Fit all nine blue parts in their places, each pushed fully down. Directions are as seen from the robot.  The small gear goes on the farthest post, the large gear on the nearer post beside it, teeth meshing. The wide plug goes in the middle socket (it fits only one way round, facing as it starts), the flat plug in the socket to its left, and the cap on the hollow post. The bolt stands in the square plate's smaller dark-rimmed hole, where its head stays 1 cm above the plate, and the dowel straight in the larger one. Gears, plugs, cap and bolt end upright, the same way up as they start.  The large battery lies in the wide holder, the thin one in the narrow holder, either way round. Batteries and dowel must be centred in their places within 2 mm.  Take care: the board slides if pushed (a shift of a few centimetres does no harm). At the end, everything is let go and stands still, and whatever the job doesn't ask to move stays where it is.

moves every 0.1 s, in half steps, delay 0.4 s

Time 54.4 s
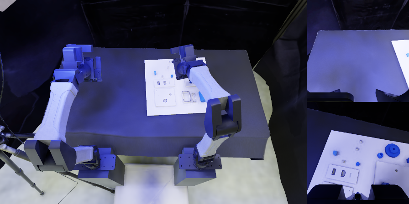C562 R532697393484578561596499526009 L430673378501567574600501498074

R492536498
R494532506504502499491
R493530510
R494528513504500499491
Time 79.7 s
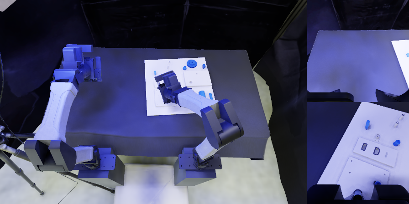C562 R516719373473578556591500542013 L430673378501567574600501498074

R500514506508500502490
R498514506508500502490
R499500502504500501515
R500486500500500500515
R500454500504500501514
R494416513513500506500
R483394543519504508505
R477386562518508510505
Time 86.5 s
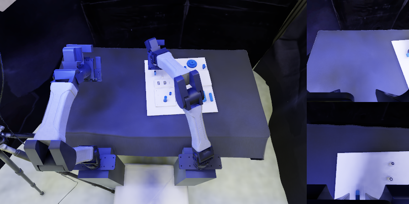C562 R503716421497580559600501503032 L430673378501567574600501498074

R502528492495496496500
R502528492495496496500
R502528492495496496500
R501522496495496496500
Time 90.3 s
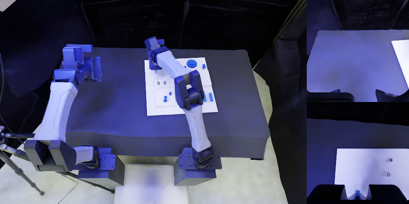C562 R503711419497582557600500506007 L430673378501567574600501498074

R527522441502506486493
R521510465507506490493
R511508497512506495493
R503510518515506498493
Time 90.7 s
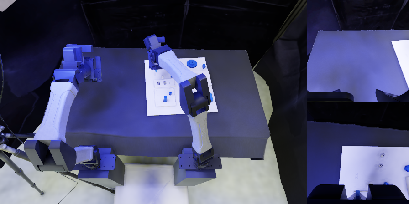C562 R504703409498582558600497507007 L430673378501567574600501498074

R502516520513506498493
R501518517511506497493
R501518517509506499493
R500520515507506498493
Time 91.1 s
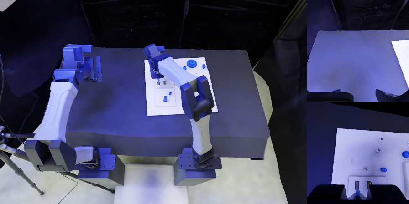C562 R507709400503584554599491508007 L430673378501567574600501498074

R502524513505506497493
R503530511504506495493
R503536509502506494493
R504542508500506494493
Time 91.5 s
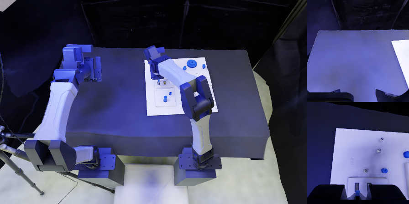C562 R507711401503584555599491508007 L430673378501567574600501498074

R504544508500504494493
R505540506500504494493
R504532508502504494493
R503528509502504494493
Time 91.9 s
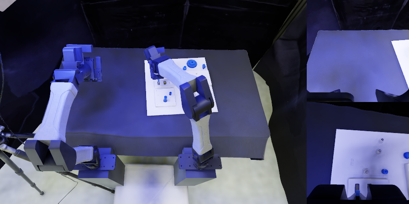C562 R507711401503583555599491508007 L430673378501567574600501498074

R503526509502504494493
R503526509501504496493
R502522507
R501514504
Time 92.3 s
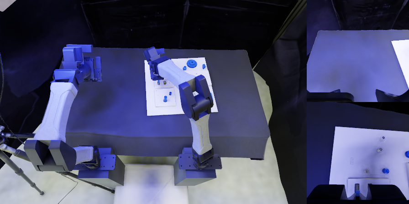C562 R507713401504584554599491508007 L430673378501567574600501498074

R501504503
hold
hold
hold
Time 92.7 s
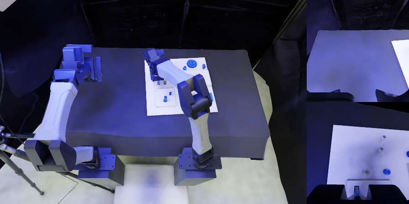C562 R507716401506584554599489507007 L430673378501567574600501498074

hold
R501504498
R501510496499500497493
R501514498497500497493
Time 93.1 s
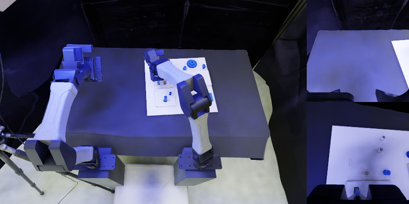C562 R507716402506583555599489506007 L430673378501567574600501498074

R501516498
R501516498
R501514498496500499493
R500508500
R500506500
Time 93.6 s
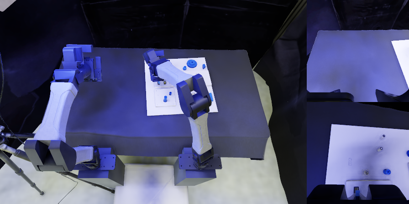C562 R508717402507584554599488506007 L430673378501567574600501498074

R499504502
R497504501
R499504502
R499504502
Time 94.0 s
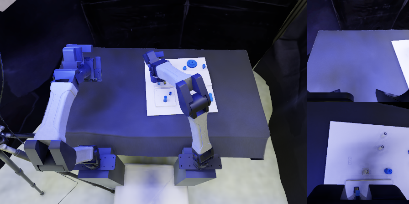C562 R508719401507584554599487506007 L430673378501567574600501498074

R500504500
R499504502
R498504499
R500504500
R501504496
R501504496
R501504496
R495504496497498501493
R489502496499498504493
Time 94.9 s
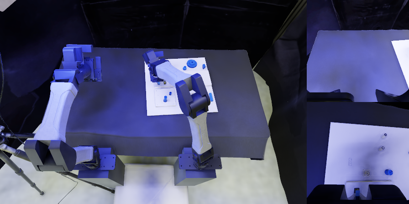C562 R507719402507584554599488506007 L430673378501567574600501498074

R482502497498496506493
R476500497500496508493
R471500497499494510493
R475498501501496511493
R475498505503496509493
R477494507505496510493
R476488509507496511493
R476488509505496510493
R476492509505496510493
R476490509505496510493
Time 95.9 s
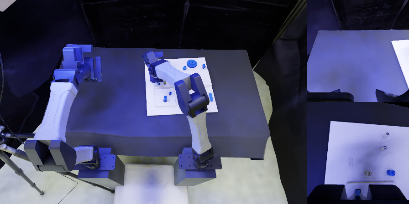C562 R507721402507584553599488506007 L430673378501567574600501498074

R476490509505496510493
R476490509505496510493
R476490509505496510493
R476490509505496510493
R476490509505496510493
R478490510505496510493
R479492508505496510493
R479492508506496508493
R487498502505498512494
R492504498502498513494
R492504498502498515494
R498508493501500517494
R500512492501500517494
R504514489499500516494
R507518485498500514494
R512522483495502511494
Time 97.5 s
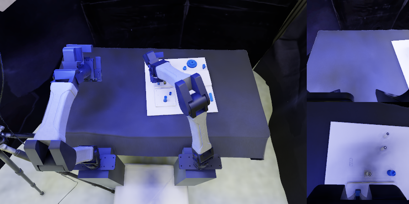C562 R507721402506584554599490506007 L430673378501567574600501498074

R514524481494502506494
R514524481492502504494
R512522481493502502494
R514522481493502502494
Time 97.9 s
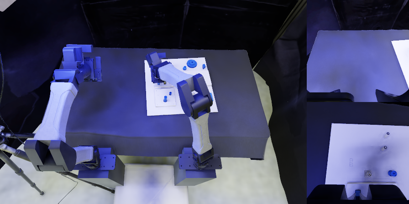C562 R507721402501583556600495506007 L430673378501567574600501498074

R514520481491502501494
R514522481491502501494
R512520481491502501494
R512520481491502501494
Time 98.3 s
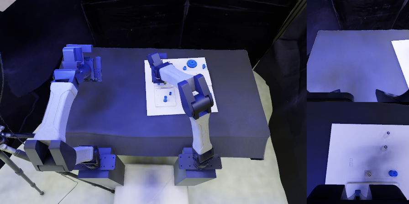C562 R507721402499583556600497506007 L430673378501567574600501498074

R512520481492502500494
R514520481492502500494
R507504490496500501515
R500486500500500500515
R500448500504500501514
R512414502507502498500
R538380512511498499510
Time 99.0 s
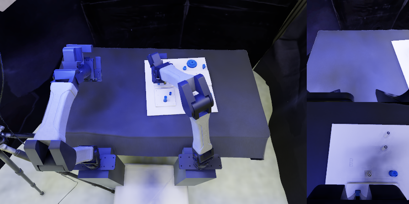C562 R507722402499583556600498506007 L430673378501567574600501498074

R557348524516492501512
R561364521515494498505
R593410518507496490500
R618474512495494482500
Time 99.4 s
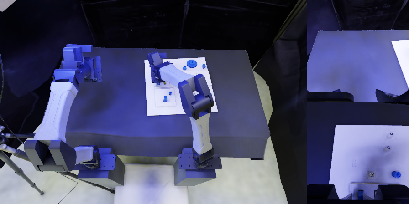C562 R505720403495583556600501508024 L430673378501567574600501498074

R628516506484492476500
R622534506482492476500
R606544504482494478500
R587550496482494478500
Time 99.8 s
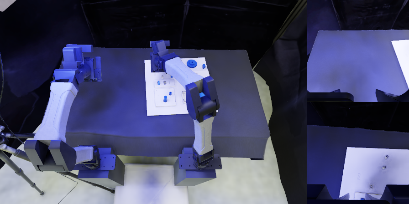C562 R506703410484575564599509515033 L430673378501567574600501498074

R578546493483496480500
R571532493485498481500
R564524495489500482500
R558520497491504482500
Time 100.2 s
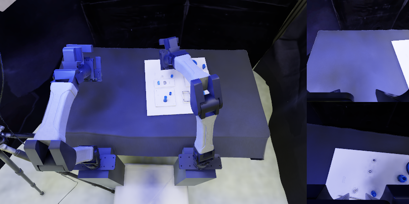C562 R517706415483577562598507519033 L430673378501567574600501498074

R554520496493504483500
R553520498493506483500
R554520500495508484500
R556520501495508484500
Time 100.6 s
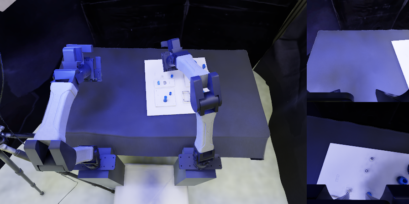C562 R520711416481579558597506523033 L430673378501567574600501498074

R557516499495508484500
R556512496495508484500
R554508494495508484500
R555506492495510484500
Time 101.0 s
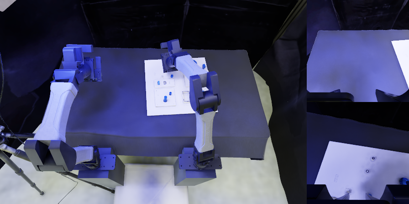C562 R520714416480580557597506525033 L430673378501567574600501498074

R555506490493510483500
R555508490493510483500
R552508489493508483500
R542506486492508485500
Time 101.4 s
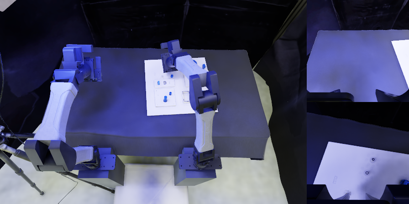C562 R520715417480579558597507525033 L430673378501567574600501498074

R528506486493506487500
R514502488494504492500
R505498491
R499496496
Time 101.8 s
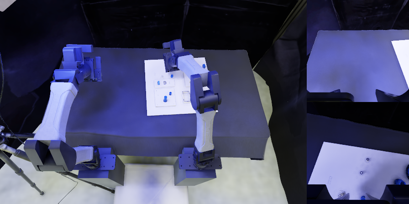C562 R524715418483580558597504524033 L430673378501567574600501498074

R496494501
R495494503
R494492505
R495494503
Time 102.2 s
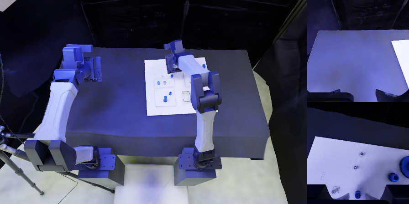C562 R527716416488582555598500521033 L430673378501567574600501498074

R495494503
R495496503
R497496503
R497496503
R497496501
R497496501
R497496501
R497498501
R497498501
hold
R498508499500500500500
R500518500498500499500
R501520498
R501526498494500498500
R501532496494500500500
R501538496492500500500
R501542496490500499500
R500548494490500497500
R500550494490500497500
R502542494492500498500
R502538494492500498500
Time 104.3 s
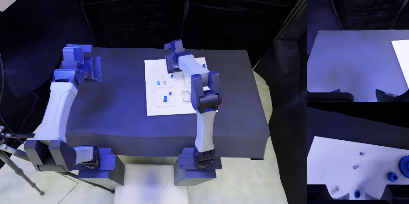C562 R527716416488583555598500521033 L430673378501567574600501498074

R501536496492500500500
R501534496492500500500
R501534496492500498500
R499530496494500498500
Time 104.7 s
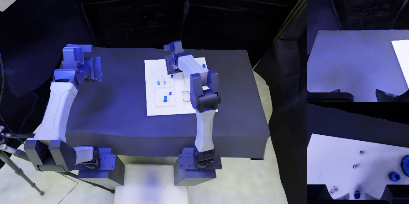C562 R528718416489584554598500521033 L430673378501567574600501498074

R499524496
R501514498
R500506500
hold
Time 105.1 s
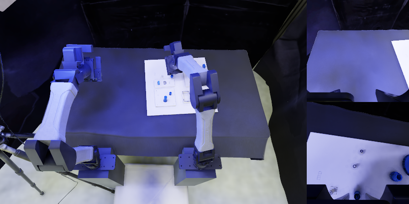C562 R528720415489585552598500521033 L430673378501567574600501498074

hold
hold
R500502500500500500467
R500502500500500500467
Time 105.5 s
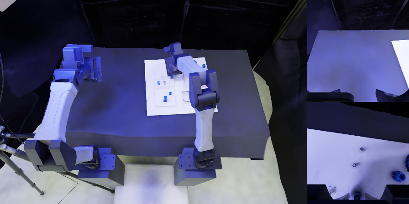C562 R528723415489585551598500521033 L430673378501567574600501498074

R500502500500500500481
R500500500500500500490
R500500500500500500490
R500500500500500500490
hold
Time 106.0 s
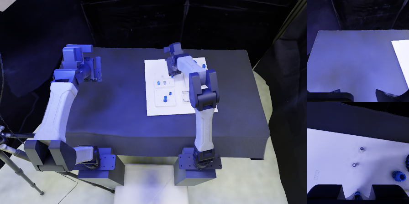C562 R528723415489585551598500521010 L430673378501567574600501498074

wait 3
R499470502504500501490
R499440504508500502490
R494398505519496506490
R491356503529492507490
R464356495537486509490
R437376487541480511490
R418432481534478511490
R408480480525480508490
R437494487517486505490
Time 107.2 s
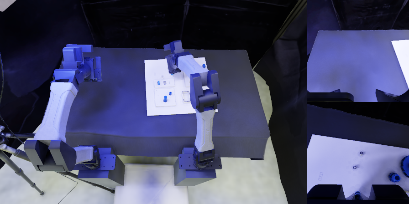C562 R527715417488582556598500521010 L430673378501567574600501498074

R466500494511492504490
R486502504508498502490
R495510503
R496520499500500500490
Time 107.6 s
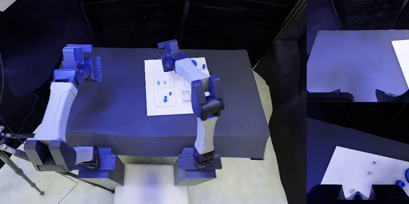C562 R516707414480573566595500530010 L430673378501567574600501498074

R500528494
R500532492
R503530490494500498490
R504530489494500498490
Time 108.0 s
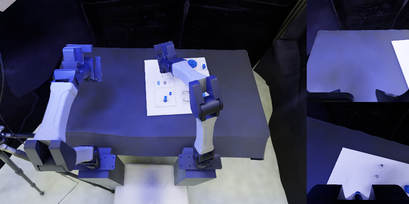C562 R513708414477570568595500532010 L430673378501567574600501498074

R503528490492500498490
R503528490492500498490
R503526490492500498490
R503518490
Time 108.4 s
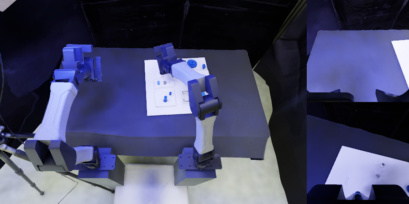C562 R513711415477571567595500532010 L430673378501567574600501498074

R503508490
R502504492
R502504492
R502504492
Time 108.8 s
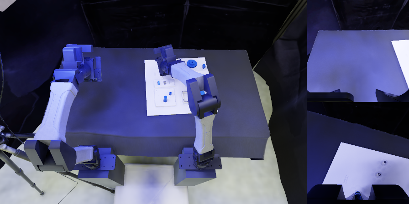C562 R513715414478573565595500532010 L430673378501567574600501498074

R502504492
R502504492
R502504492
R502504492
R502504492
R502504492
R502502494
R501500496
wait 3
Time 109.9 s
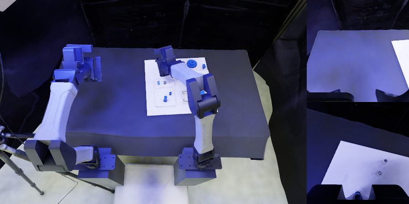C562 R513716414478573565595500532010 L430673378501567574600501498074

hold
hold
hold
hold
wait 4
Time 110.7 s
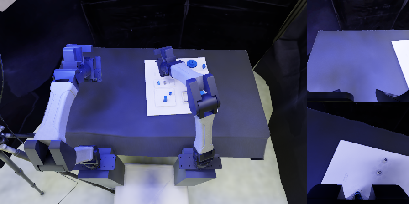C562 R513716413478574564595500532010 L430673378501567574600501498074

hold
R500504500
R501510498498500499490
R500510500
R499512502
R499516502498500499490
R499516502
R499520502
R499524502496500499490
R499524502
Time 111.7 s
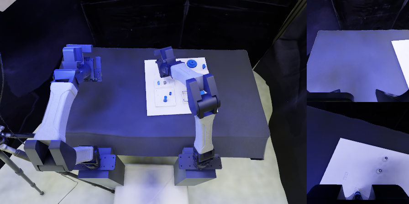C562 R513717412479574563595500532010 L430673378501567574600501498074

R499520504
R499520504
R499520504
R498520506
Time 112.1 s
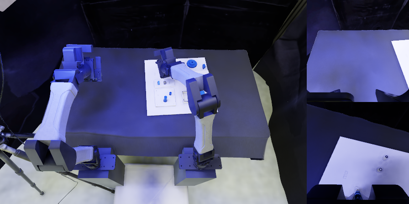C562 R514718412479575563595500532010 L430673378501567574600501498074

R499520504
R498518506
R498514506
R498514506
R499514504
R500514500
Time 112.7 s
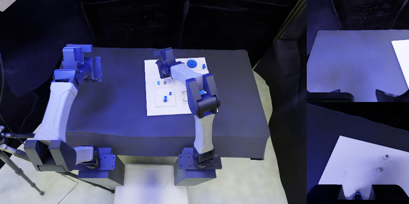C562 R514718412479575562595500532010 L430673378501567574600501498074

R502506494
R502504494
R502504494
R502504494
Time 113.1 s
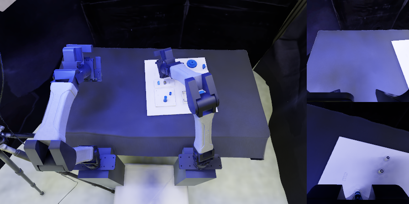C562 R513720413479575563595500532010 L430673378501567574600501498074

R502504494
R502504494
R502504494
R502504494
R502504494
R502504494
R502504494
R501504496
R501504496
R502504494
R501508498
R500514500
R499516502
R498516506496500499490
R497518510494500498490
R498518508489500496490
R500518508487500496490
R500518506487500494490
R501516503487500494490
R501516503490500497490
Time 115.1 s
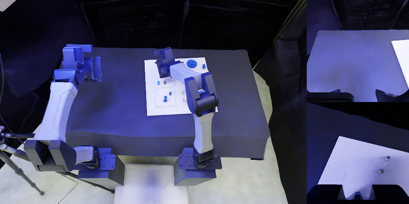C562 R513720413479576561595500532010 L430673378501567574600501498074

R501516503494500498490
R499514502
R501514503
R501514503
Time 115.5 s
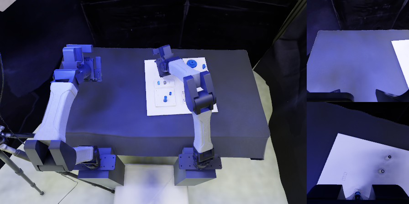C562 R513720414481581556595500532010 L430673378501567574600501498074

R501514503
R501514503
R501514503
R502500501500500500515
R500486500500500500515
R499448502504500501514
R496404511513500504500
R514356536525504508526
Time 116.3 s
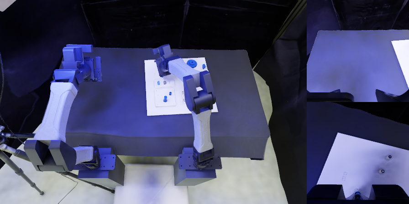C562 R513720414482582555595500532010 L430673378501567574600501498074

R511362539529504509526
R526332550536506511515
R522350549534506511500
R544382560532510510500
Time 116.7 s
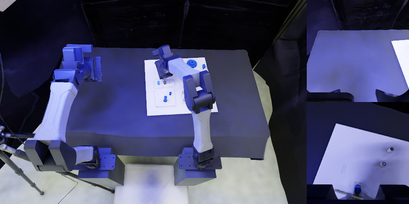C562 R514721410484586548595500532029 L430673378501567574600501498074

R560416563529512507500
R567440561525514506500
R573452567524516505500
R572464571524516505500
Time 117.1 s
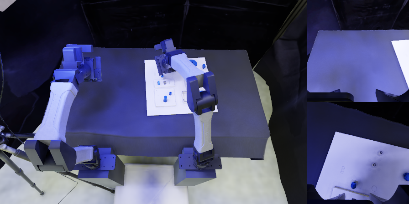C562 R517712412484584551596500530050 L430673378501567574600501498074

R567472575524516503500
R570468578526518504500
R574456586532520504500
R571440589537520503500
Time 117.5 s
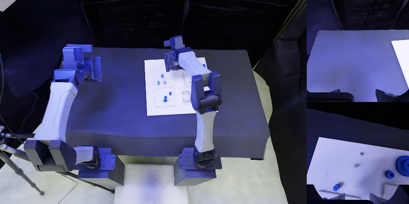C562 R529711415489584553598500521050 L430673378501567574600501498074

R575432597541520504500
R577432602541520502500
R574436598539518502500
R566446596537514501500
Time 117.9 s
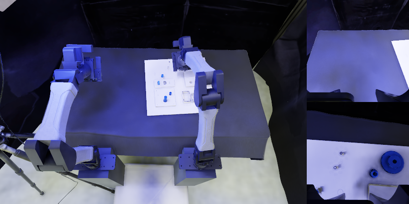C562 R540715418494585552599500511050 L430673378501567574600501498074

R556450591535512502500
R545452585533508502500
R536450580534506500500
R528446572532504499500
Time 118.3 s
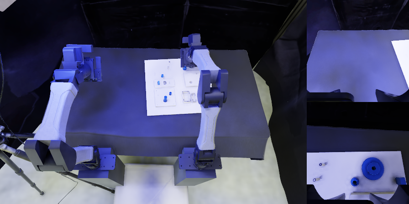C562 R551715425499583556600500503050 L430673378501567574600501498074

R520446569532504499500
R514448569532502499500
R515452567532502499500
R515454567532502499500
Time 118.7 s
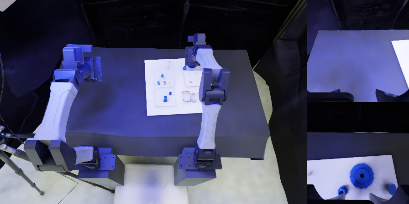C562 R557717429501582557600500498050 L430673378501567574600501498074

R515454567532502499500
R516452570532502499500
R515446567532502499500
R515440565534502500500
